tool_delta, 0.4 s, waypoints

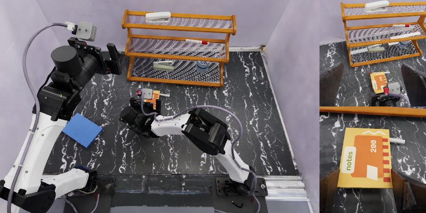R -67 888 547, 13 28 95, 99 -4 -12, 80. L -169 518 513, 35 11 93, 94 -12 -33, 92. Camera 946, -1 86 52, 100 2 0

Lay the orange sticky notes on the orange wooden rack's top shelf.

R523499496499504505478 L500500500500500500500
